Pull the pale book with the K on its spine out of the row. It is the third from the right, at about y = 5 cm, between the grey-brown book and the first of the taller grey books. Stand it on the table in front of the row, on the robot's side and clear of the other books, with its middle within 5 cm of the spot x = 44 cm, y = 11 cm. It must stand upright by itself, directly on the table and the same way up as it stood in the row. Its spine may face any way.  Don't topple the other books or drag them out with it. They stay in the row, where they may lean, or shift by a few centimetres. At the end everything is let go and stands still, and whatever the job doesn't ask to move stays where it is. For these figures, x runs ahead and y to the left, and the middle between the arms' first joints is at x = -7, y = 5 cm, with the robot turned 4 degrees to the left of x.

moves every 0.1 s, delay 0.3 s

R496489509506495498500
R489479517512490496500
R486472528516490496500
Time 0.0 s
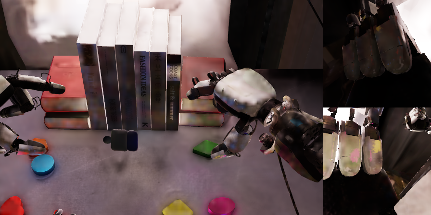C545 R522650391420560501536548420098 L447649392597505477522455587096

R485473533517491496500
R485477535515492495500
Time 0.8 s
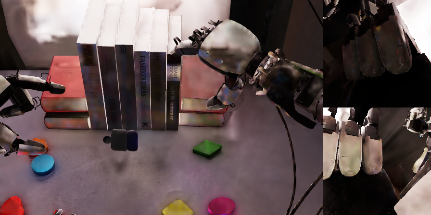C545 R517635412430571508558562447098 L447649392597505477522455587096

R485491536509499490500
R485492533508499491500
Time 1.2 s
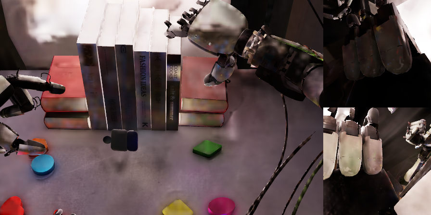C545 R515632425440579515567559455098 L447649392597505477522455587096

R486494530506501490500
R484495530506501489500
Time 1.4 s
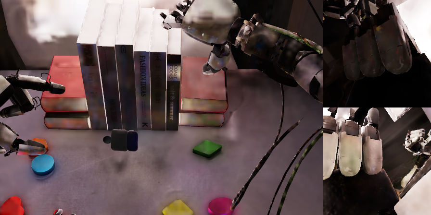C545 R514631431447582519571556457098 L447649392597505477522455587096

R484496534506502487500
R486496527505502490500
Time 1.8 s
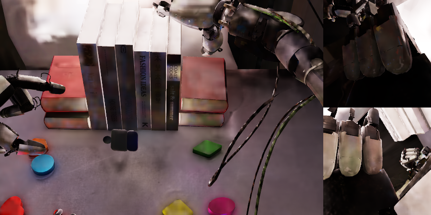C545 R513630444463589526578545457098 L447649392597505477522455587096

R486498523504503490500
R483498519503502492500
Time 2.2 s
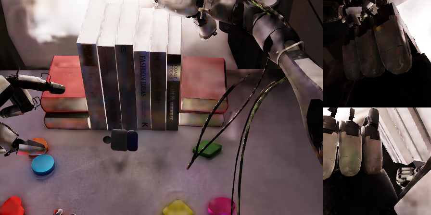C545 R511630454479592533582535454098 L447649392597505477522455587096

R486498513502502493500
R485499509502501495500
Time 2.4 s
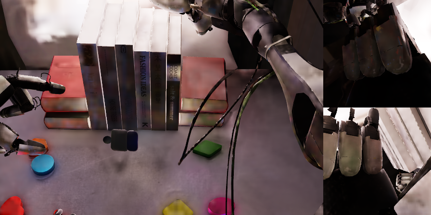C545 R511630458485593533582530452098 L447649392597505477522455587096

R488499509502501495500
R490499508501502495500
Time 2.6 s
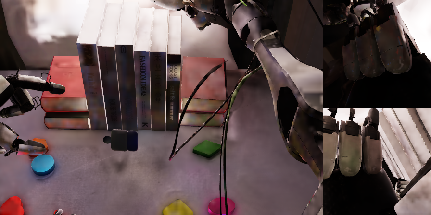C545 R510630461491593535582527449098 L447649392597505477522455587096

R490499507501502495500
R489498507501502495500
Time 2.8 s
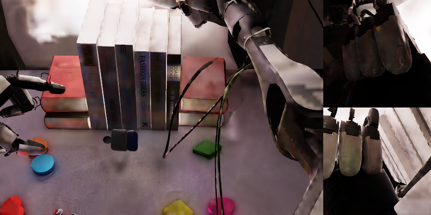C545 R509630462494593536582525449098 L447649392597505477522455587096

R489499507501501495500
R489499507502501496500
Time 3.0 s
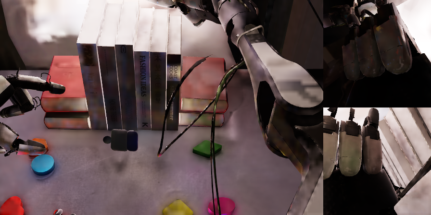C545 R509630464498593536582522446098 L447649392597505477522455587096

R490499503
R491499500
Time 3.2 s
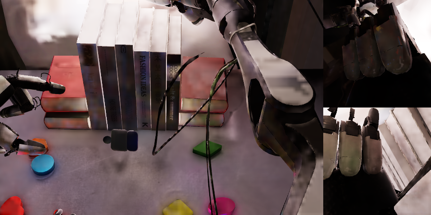C545 R509630465502593536581520444098 L447649392597505477522455587096

R493499499
R495500500
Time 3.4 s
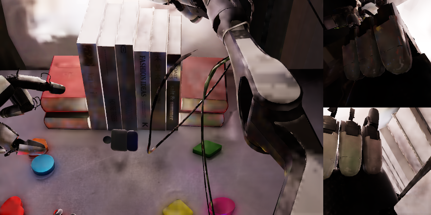C545 R508630466503593536581519444098 L447649392597505477522455587096

R495500500
R495500499
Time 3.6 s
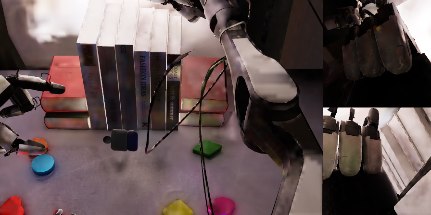C545 R507630466504593537581519444098 L447649392597505477522455587096

R496500499
hold
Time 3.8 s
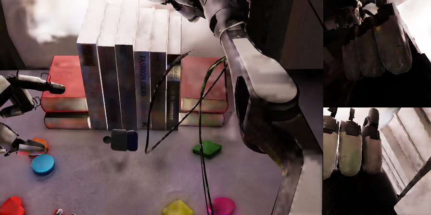C545 R507630466504593537581519444098 L447649392597505477522455587096

hold
hold
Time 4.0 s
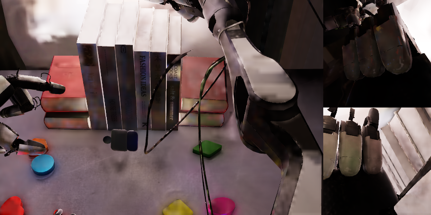C545 R506630466504593537581519445098 L447649392597505477522455587096

R500508500
R499515500
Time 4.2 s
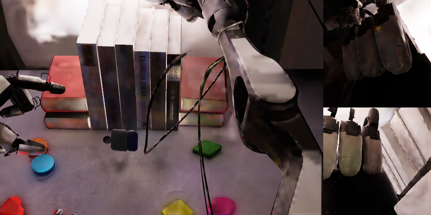C545 R506630466504593537581519445098 L447649392597505477522455587096

R499518500
R498516500
R498510500
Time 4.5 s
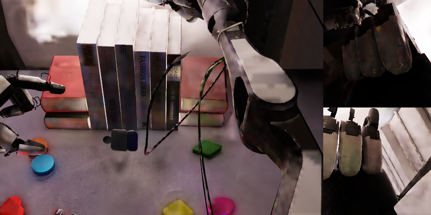C545 R506632466504593537581519445098 L447649392597505477522455587096

R499508499
R500508500
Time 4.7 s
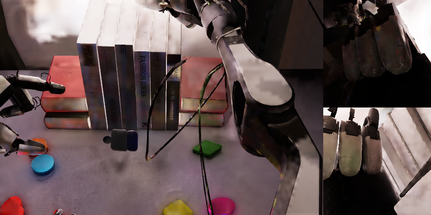C545 R506635466504593537581519445098 L447649392597505477522455587096

R501509500
R501509500
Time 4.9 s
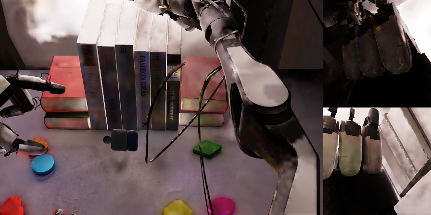C545 R506636466504593537581519445098 L447649392597505477522455587096

R500510499
R500510499
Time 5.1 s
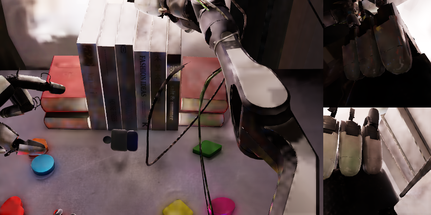C545 R506637467503593537581520445098 L447649392597505477522455587096

R500509498
R500508498
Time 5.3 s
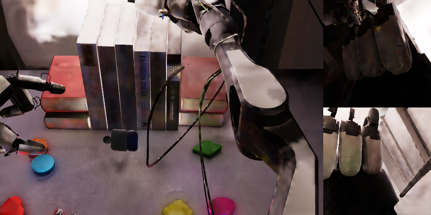C545 R506638467503592538581520445098 L447649392597505477522455587096

R501508498
R501508498
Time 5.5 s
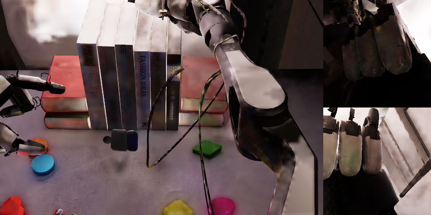C545 R506638467503592539581521445098 L447649392597505477522455587096

R500508498
R501507498
R500507498
R500506498
R501506498
R501506499
R501506499
R500506498
R500505498
R501505498
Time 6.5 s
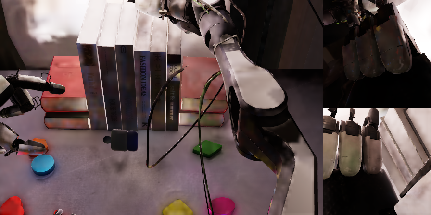C545 R506638467503592539580521444098 L447649392597505477522455587096

R501506499
R501506499
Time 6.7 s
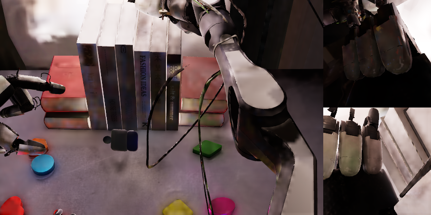C545 R506638467503592539580521444098 L447649392597505477522455587096

R500505498
R500506498
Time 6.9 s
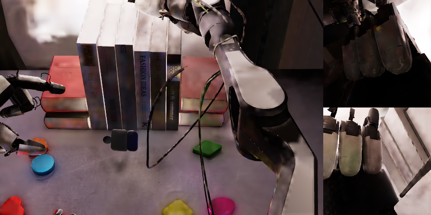C545 R506638467503592539580521444098 L447649392597505477522455587096

R501505498
R500503496498497500500
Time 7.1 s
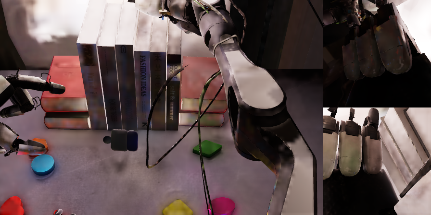C545 R506638467503592539580521444098 L447649392597505477522455587096

R500502493497495501500
R499502488495493502500
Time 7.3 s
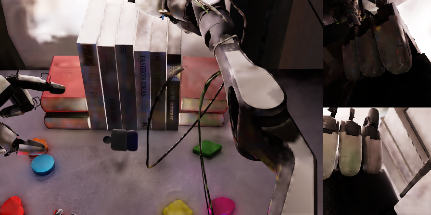C545 R506638467503592539580521444098 L447649392597505477522455587096

R498502484495492502500
R499502480495490502500
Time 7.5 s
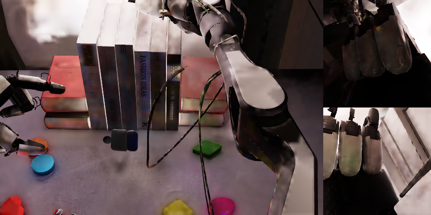C545 R506638467502593538581521445098 L447649392597505477522455587096

R498503476495489502500
R499503473495489502500
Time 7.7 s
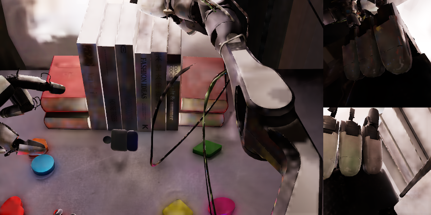C545 R507638465499594535583521448098 L447649392597505477522455587096

R500502472494489502500
R500502470494488501500
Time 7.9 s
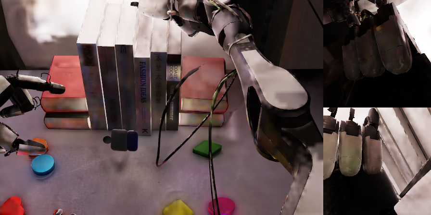C545 R506638461495594533585521452098 L447649392597505477522455587096

R501502470495488501500
R500501473496490500500
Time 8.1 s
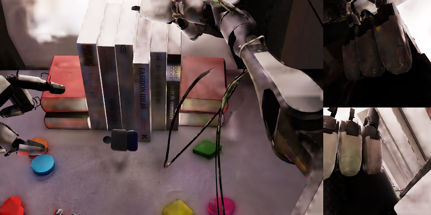C545 R506638456491595529587521456098 L447649392597505477522455587096

R500501475498492500500
R499500481499493499500
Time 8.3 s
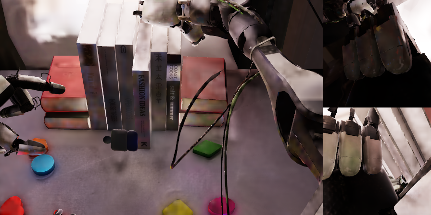C545 R506639452489596526590521461098 L447649392597505477522455587096

R499499485499494500500
R499491490500496500500
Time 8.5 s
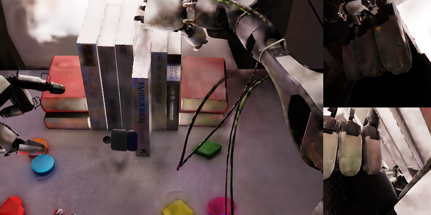C545 R506639448487596524591521465098 L447649392597505477522455587096

R498484492
R497475492500497500500
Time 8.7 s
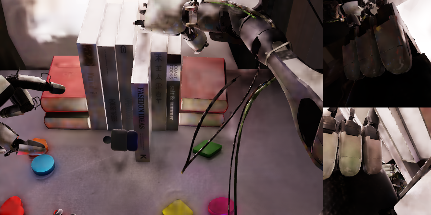C545 R506639446487596523592521467098 L447649392597505477522455587096

R497467493501497501500
R497471498503498503500
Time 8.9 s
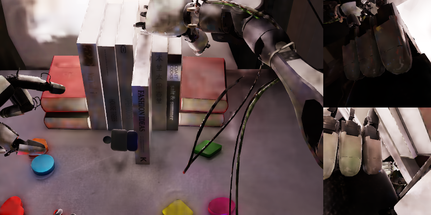C545 R506638444488597522593518468098 L447649392597505477522455587096

R497479502503499504500
R499486503502501503500
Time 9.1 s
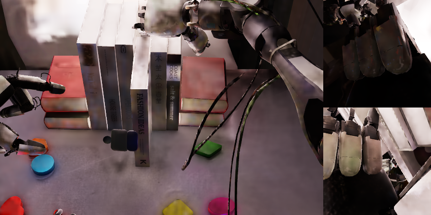C545 R506636441490598519594516471098 L447649392597505477522455587096

R499488504502501503500
R499487504503501503500
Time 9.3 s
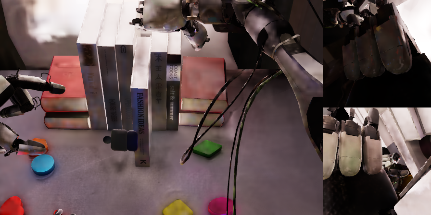C545 R505633441488597520594517472098 L447649392597505477522455587096

R499487504502501503500
R500491503
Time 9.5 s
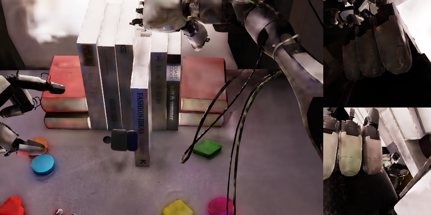C545 R505634440489597520595517472098 L447649392597505477522455587096

R499494502
R499497501
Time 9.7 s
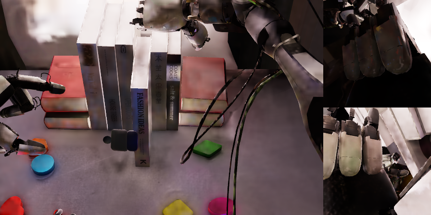C545 R505632441488597521594518472098 L447649392597505477522455587096

hold
hold
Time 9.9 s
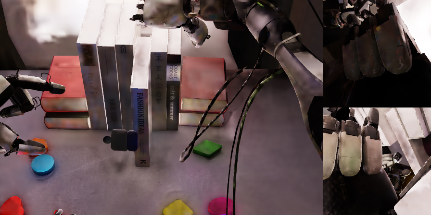C545 R505631441487597521594519472098 L447649392597505477522455587096

hold
hold
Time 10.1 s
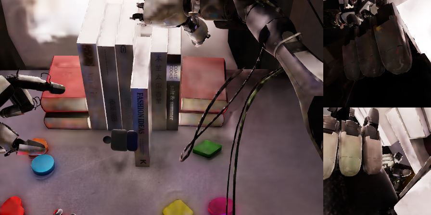C545 R505631441487597521594519472098 L447649392597505477522455587096

R498497487500496497500
R495493475500492494500
R487493466500489494494
R483495465500490494494
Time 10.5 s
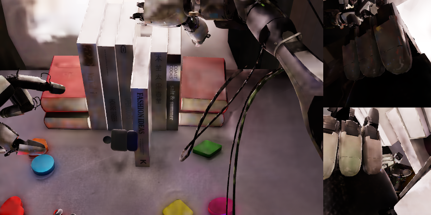C545 R505630441488597521594518472098 L447649392597505477522455587096

R486498474500493496500
R482503478500492495488
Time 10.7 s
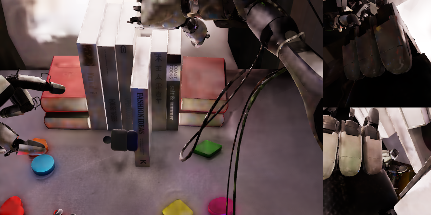C545 R502629435490597520597514479098 L447649392597505477522455587096

R478507479499492494489
R481506483500493495493
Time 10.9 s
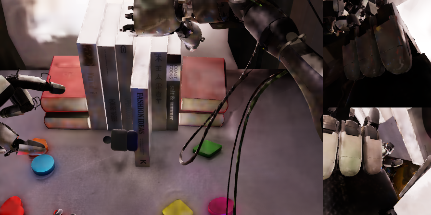C545 R499628429492598519598511484095 L447649392597505477522455587096

R481511487500492496488
R484516491499492496489
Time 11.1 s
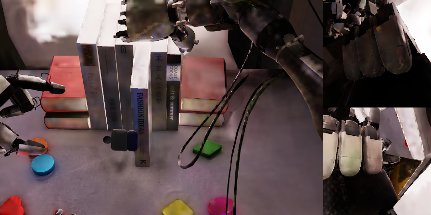C545 R497630426496598518599507487086 L447649392597505477522455587096

R487518493499493495493
R492511496499496497500
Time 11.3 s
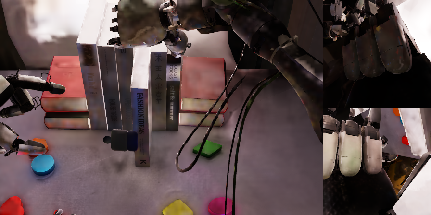C545 R493630423496598518600505492082 L447649392597505477522455587096

R496509498499498499492
R499510500500499499492
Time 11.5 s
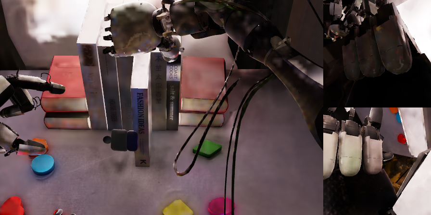C545 R490634422499598518600502497075 L447649392597505477522455587096

R500511500500500499495
R500510499
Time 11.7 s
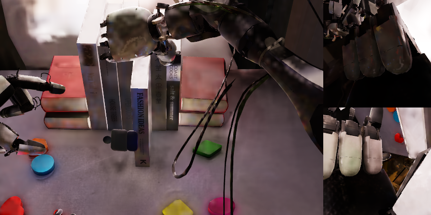C545 R489635422499598517600501498073 L447649392597505477522455587096

R499509499
R500509499
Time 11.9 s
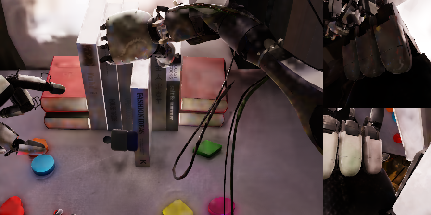C545 R490637422500598517600500498069 L447649392597505477522455587096

R500509499
R500507499
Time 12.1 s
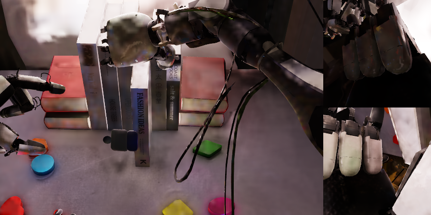C545 R490639422500598518600500498069 L447649392597505477522455587096

R499504499499500500460
R499501499500500500460
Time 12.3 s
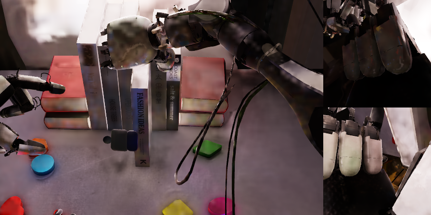C545 R489640422500598518600500498069 L447649392597505477522455587096

R499501499500500500460
R500501499500500500464
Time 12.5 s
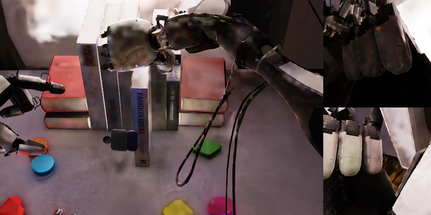C545 R490641422500599517600500498056 L447649392597505477522455587096

R500501499500499500473
R499501499500499500473
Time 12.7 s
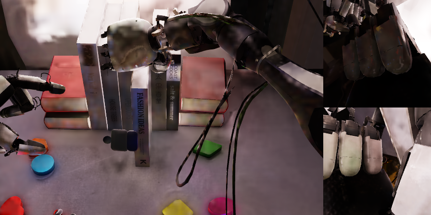C545 R489641422500598517600500498032 L447649392597505477522455587096

R499501499500500500473
hold
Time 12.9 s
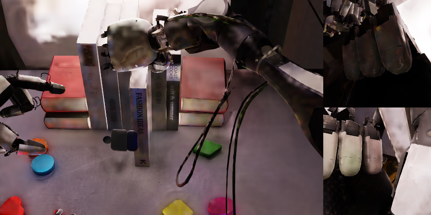C545 R490641422500598517600501498032 L447649392597505477522455587096

hold
hold
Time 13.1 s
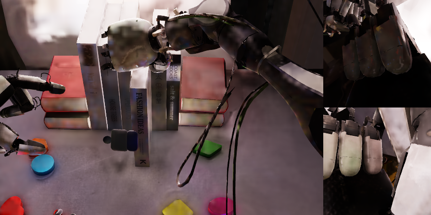C545 R490641422500598518600501498032 L447649392597505477522455587096

hold
R500497496
